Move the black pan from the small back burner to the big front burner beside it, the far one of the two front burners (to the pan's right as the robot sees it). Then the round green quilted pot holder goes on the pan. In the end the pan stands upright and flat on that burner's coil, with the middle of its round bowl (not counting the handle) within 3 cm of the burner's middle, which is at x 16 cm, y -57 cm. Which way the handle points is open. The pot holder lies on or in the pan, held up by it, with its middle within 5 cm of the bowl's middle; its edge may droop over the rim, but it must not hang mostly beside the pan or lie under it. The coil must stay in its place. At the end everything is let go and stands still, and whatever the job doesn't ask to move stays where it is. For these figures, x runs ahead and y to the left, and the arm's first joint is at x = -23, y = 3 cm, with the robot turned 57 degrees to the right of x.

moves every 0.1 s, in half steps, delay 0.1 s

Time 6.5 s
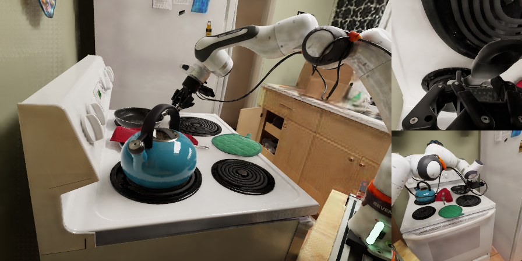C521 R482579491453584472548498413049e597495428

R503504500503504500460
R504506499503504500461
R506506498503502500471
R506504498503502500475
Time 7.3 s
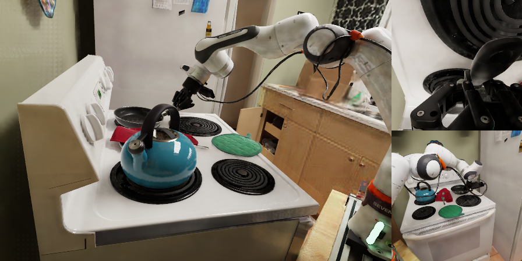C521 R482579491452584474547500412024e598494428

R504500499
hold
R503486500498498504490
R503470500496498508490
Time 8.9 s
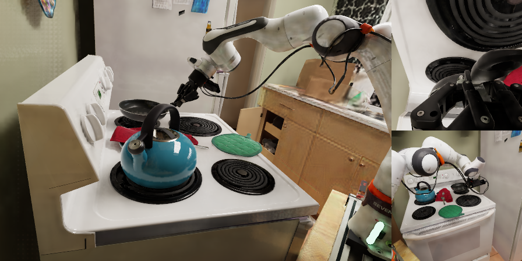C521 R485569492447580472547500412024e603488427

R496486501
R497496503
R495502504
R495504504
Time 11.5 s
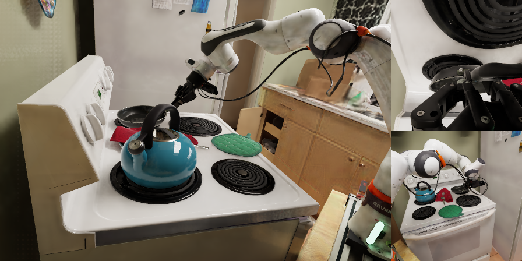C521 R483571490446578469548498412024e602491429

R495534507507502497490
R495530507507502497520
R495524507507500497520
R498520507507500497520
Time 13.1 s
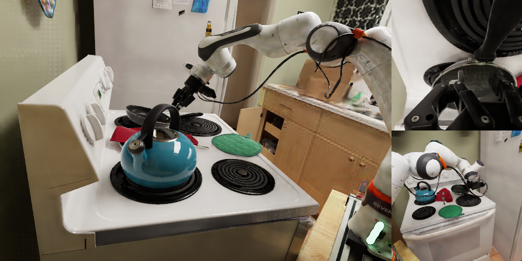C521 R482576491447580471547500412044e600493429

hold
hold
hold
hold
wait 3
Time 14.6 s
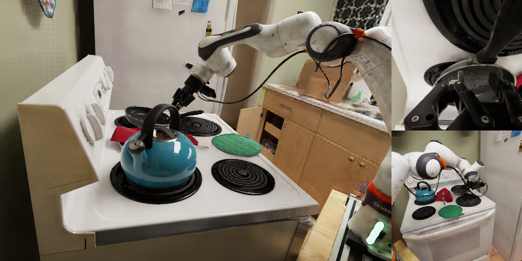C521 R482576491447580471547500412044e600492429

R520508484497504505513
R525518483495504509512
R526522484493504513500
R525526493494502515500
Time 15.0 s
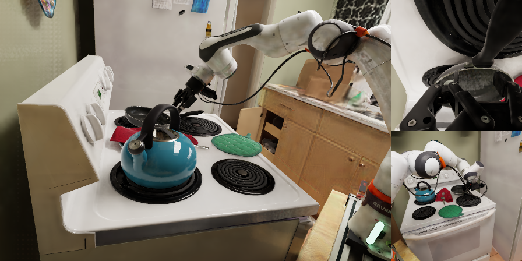C521 R483578490446579471545499411057e601491428

R523530497495500517500
R520530499495500517500
R516530500495498517500
R510520500497498515500
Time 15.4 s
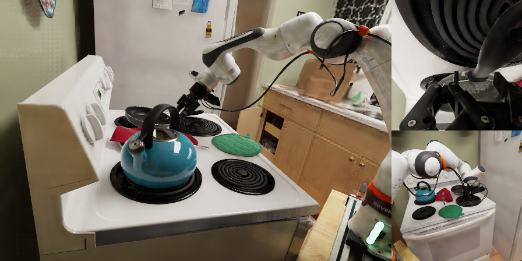C521 R487583490443576470545498411058e603490430

R503510500499500514500
R496504501499500511460
R492502499500500510460
R492502499502500509460
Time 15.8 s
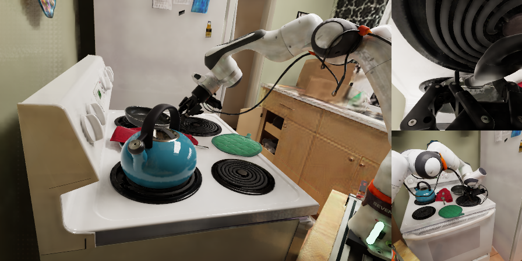C521 R489584490441574468545498411051e604490431

R493502501502500509460
R496502501501500507463
R498502501501500504465
R498502501500500503465
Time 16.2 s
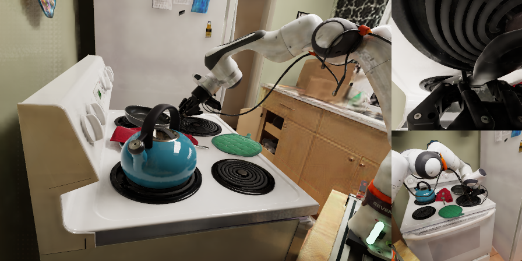C521 R488584490439573469545499411035e605490431

R498500501500500500465
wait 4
R498486501
R500474503502500496490
R503454503503500495490
R507436505505500491490
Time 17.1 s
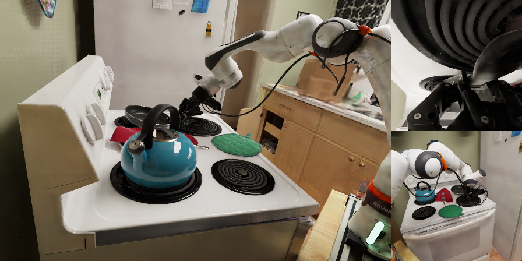C521 R488584490438572469545500411035e605490431

R512418506507500487490
R519408505506500482490
R517424499503500485490
R515448496500500487490
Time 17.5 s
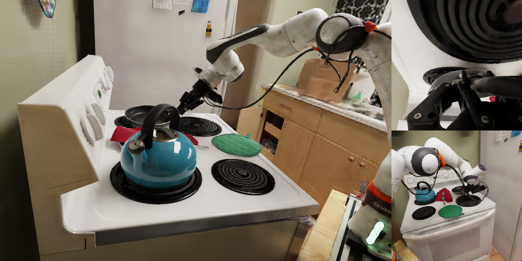C521 R489576491441575472545502411035e606487429

R512470496500500490490
R510484497498500491490
R510488497498500491490
R509486495498500491490
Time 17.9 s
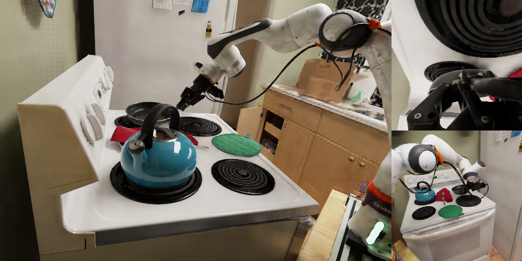C521 R489573491442577473545502411035e606485427

R506484495498500494490
R502482499
R500486500
R500494503
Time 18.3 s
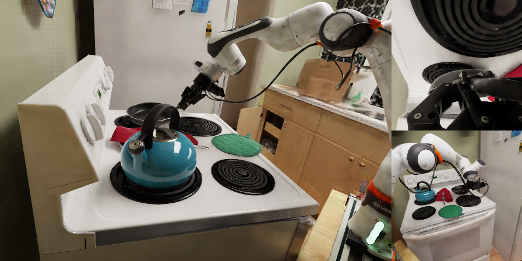C521 R490571491444578472545500411035e606484426

hold
R500504500
R500506500
R497504500
R497504500
R497504500
R497504500
R498504501
R498504501
hold
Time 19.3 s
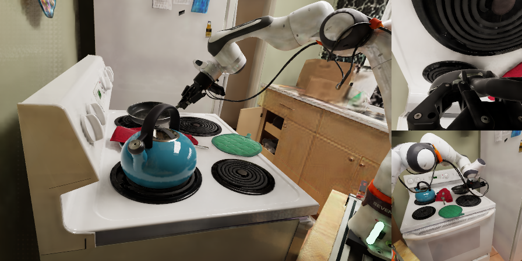C521 R491571491444578472545500411035e606484426

hold
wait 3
R523490512496498508490
R547482523491496518490
R572478534490492519490
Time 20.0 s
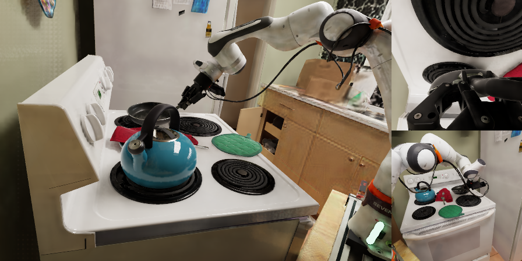C521 R491571491444578471545500411035e607484427

R589478536490490519490
R591482532491490518490
R587484525493490513490
R584488517493488511490
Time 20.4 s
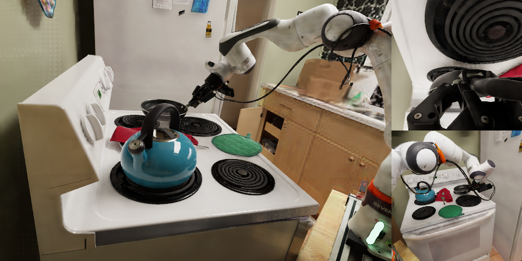C521 R504570500441574467549500413035e613484431

R584488514495488509490
R563488505496490508490
R566490511498490507490
R573490513498490507490
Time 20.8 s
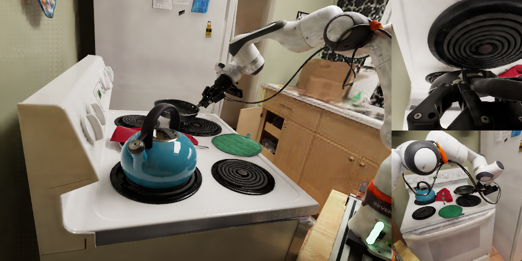C521 R515570505441572463553499415035e617484434

R583492520497488505490
R569490516498490504490
R570498520498490504490
R565504520500490503490
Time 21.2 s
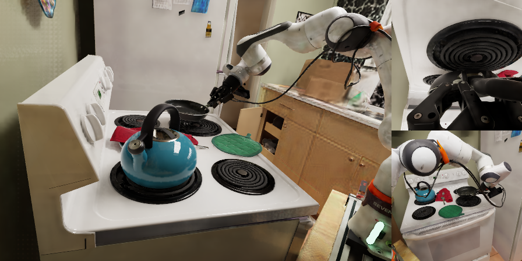C521 R526570509441570460555499417035e621484435

R562510516500488503490
R546508512500490503490
R528520506498492501490
R514526501498494501490
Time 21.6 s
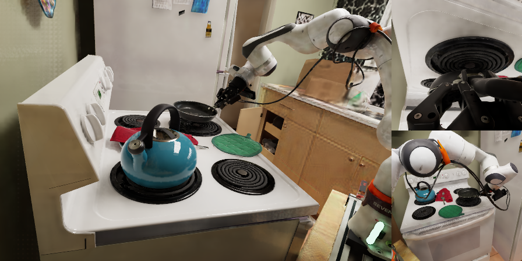C521 R534571512442571459558500418035e623484437

R506530498
R503530497
R503526500
R503516503
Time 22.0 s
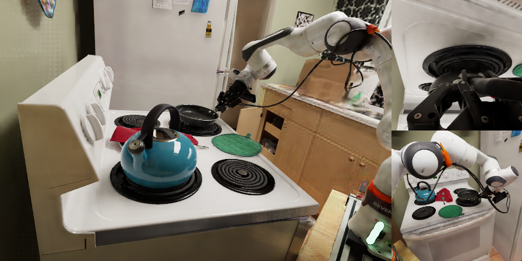C521 R535576511443570457559498419035e623486438

R503514503503498500490
R501514504
R501518504506498498490
R501520504506498498490
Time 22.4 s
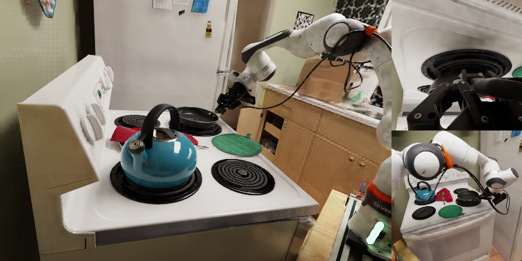C521 R536578511444570457559498419035e623487439

R500516503
R498512501
R500508503
R500506503
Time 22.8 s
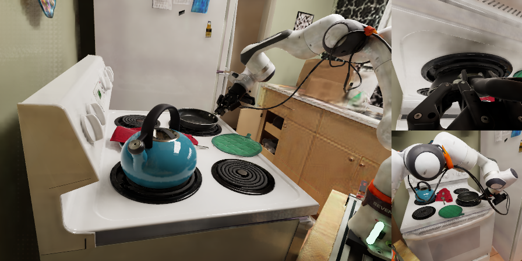C521 R536579511444571458559498419035e623487439

R501506502
R501504502
R501504502
R501506502
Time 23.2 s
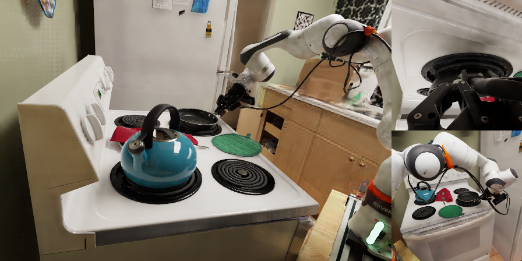C521 R535579512444572458560499420035e623487439

R503506500
R503504500
R503504500
hold
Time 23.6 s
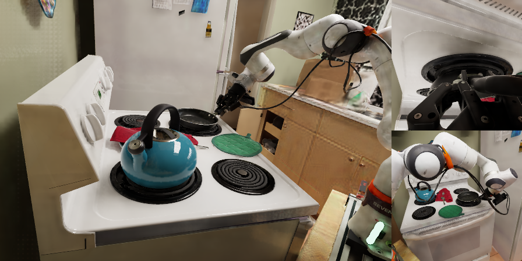C521 R535580512445572458560499420035e622487439

hold
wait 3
R500502497498500501523
R500500497498500501523
R499500496498500501523
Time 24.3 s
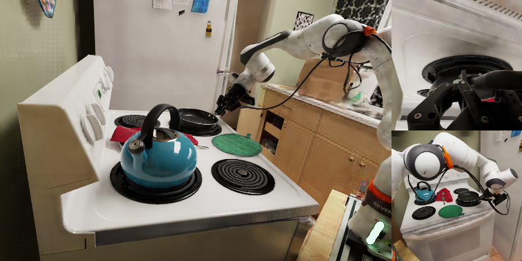C521 R536580512445572459560500420037e622487439

R499498496498500501518
R499498498498500501509
R499496498
R499496498
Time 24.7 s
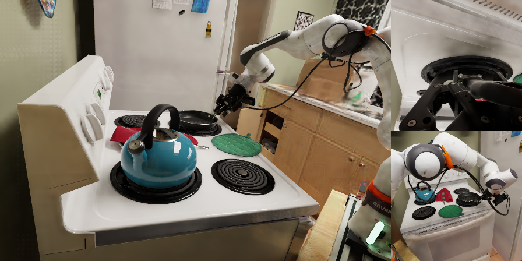C521 R536580512445572458560500420058e623487439

R499496498
R499496498
R499496498
R499496498
hold
R500468500496504501500
R504440502492506499500
R515424493485512497500
R525414483477518493500
R536436468468526492500
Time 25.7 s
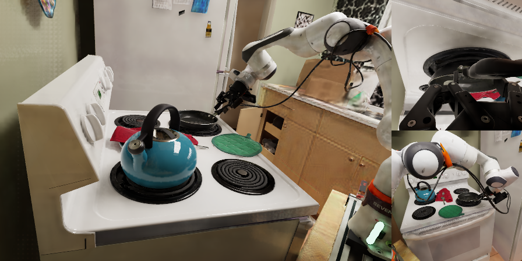C521 R536574512443570458557498418058e624485438

R544464456463530489500
R553490444459532487500
R556504436456534487500
R558508432456534487500
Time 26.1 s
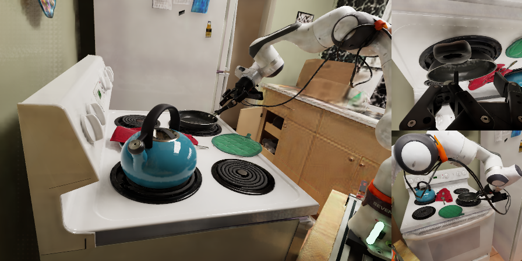C521 R541569508438565455545482413058e627481435

R560504431456534487500
R561502430456534487500
R561498430456534487500
R560498431456534487500
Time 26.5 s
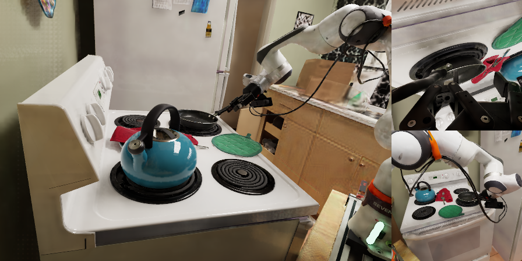C521 R548571500433557452530462412058e631477432

R560498431456534487500
R558498432456534487500
R557498431456534487500
R557496431457534488500
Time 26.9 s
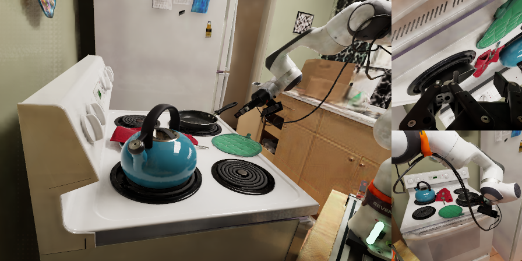C521 R556573492428551453514444419058e634472428

R557496431457534488500
R558494432457534488500
R557494433456534487500
R555494435456534487500
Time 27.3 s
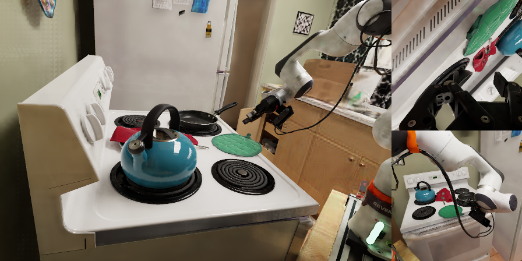C521 R564575484422545455499428431058e637469423

R555494435456534487500
R551498436456536490500
R546500437456536490500
R542510435456534490500
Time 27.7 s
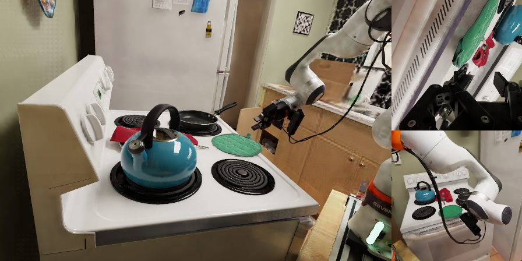C521 R571577476417540460485416448058e639465419

R538518433456534490500
R528526436460532489493
R520530445466528489493
R513530456471522490494
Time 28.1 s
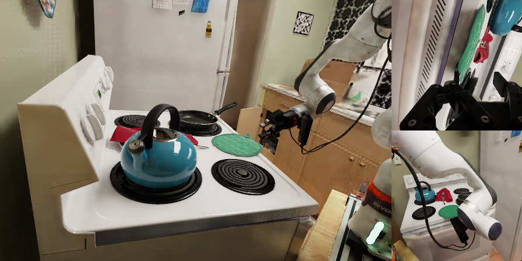C521 R576581467413535466476408469054e641463416

R511526466477518490500
R508516478484512493500
R506514485487512493500
R505512491488510492500
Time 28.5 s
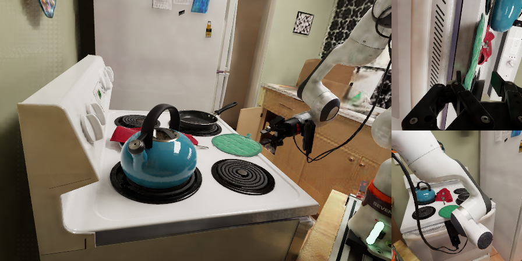C521 R577585461411533469472406480051e641463415

R505514491488510492500
R504514489488508492500
R504514489488508492500
R503516487487508493500
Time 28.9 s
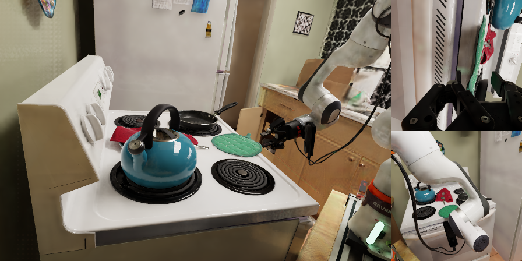C521 R577587460410533471470406484051e641463415

R502514490489508493500
R501512494491506495500
R500508497492504493500
R500506500493502495500
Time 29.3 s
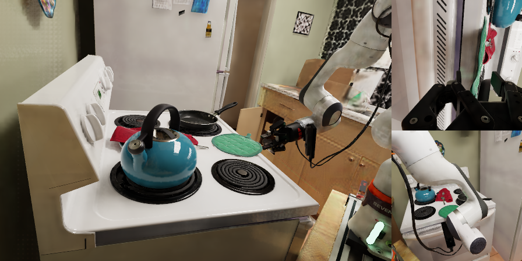C521 R577589458409533473470406488051e641463415

R501506502495502494500
R501506502495502494500
R500504500496502495500
hold
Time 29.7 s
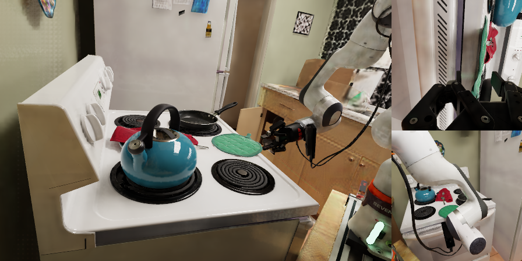C521 R577589459410534473468406489051e641463415

hold
hold
hold
hold
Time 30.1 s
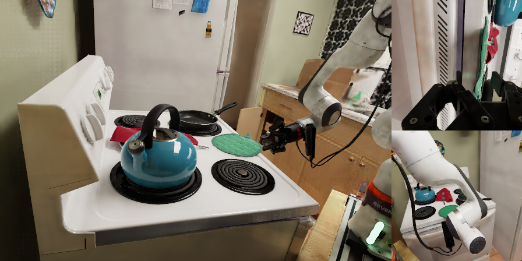C521 R577590458410534473467406490051e641463415

hold
hold
hold
hold
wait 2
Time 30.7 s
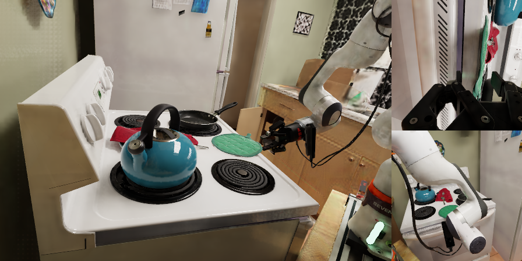C521 R577590459410534473467406490051e641463415

hold
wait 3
R479502494
R459504487
R448506483
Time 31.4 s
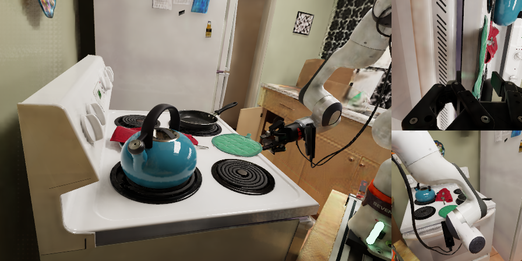C521 R576589458410534474467406491051e640463415

R446506482
R453504484
R459504487
R477500493500498500484
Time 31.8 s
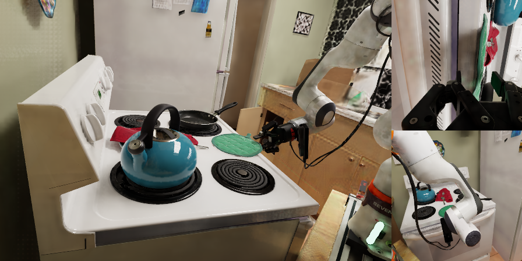C521 R568590456410534473467406491051e638463414

R490496498500498500484
R501494502500500500473
R504492505500500500483
R505492503499500498475
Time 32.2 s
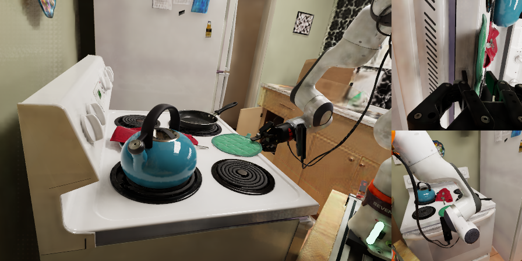C521 R566590455410534473468406490032e637463414

R507490502499500498480
R507492502499500498480
R507496499500500500489
R507498499500500500489
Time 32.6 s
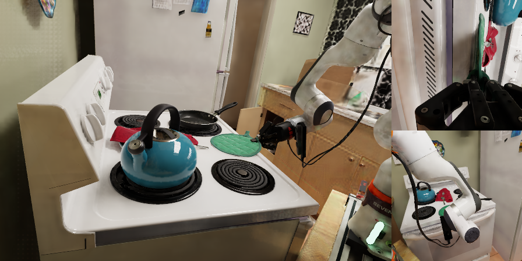C521 R566588455410534473467406490010e637462413

R507500499499500498489
R506500501
R506500501
R506500501
R504500499
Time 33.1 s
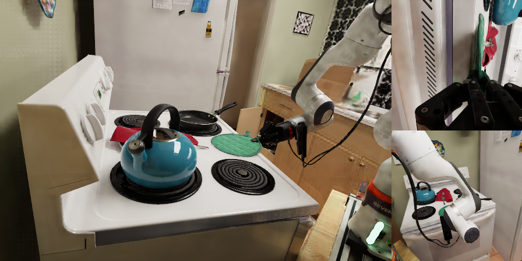C521 R567588455410534474467406491010e638462412

hold
hold
R499500496
R495474494
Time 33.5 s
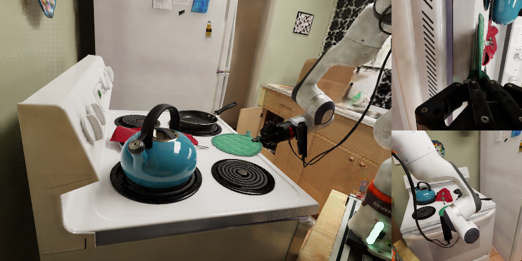C521 R567588456410534474467406491010e638462412

R491446495
R486420496
R484404493
R490424490
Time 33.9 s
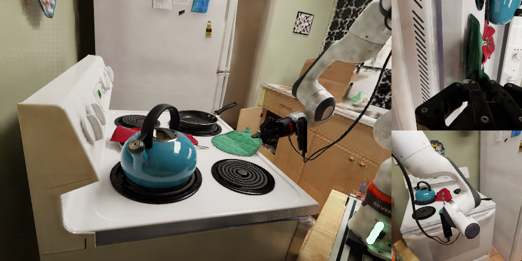C521 R566583456410535474466406491010e638460407

R494450487
R496474485
R497490487
R495496491498496504490
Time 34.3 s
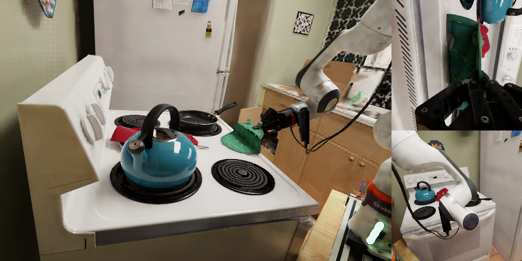C521 R565575456410536475465407490010e640457399

R495496494
R496498498
hold
R498500504
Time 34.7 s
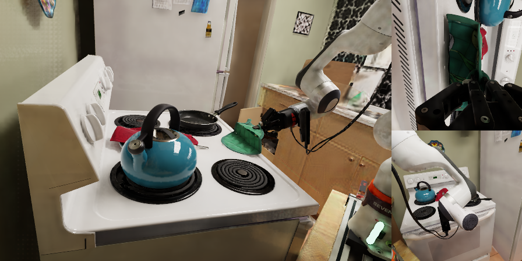C521 R565574454410535473466406491010e640457399

R498502504
R499502506
R499502506
R498502504
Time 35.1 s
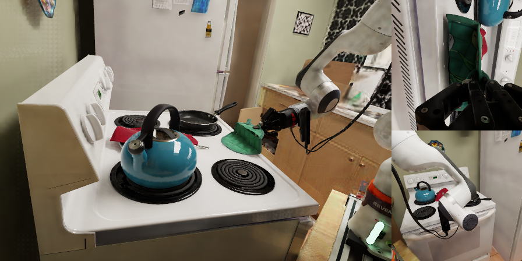C521 R565574454410535473467406491010e640457399

R498502504
R498502504
hold
hold
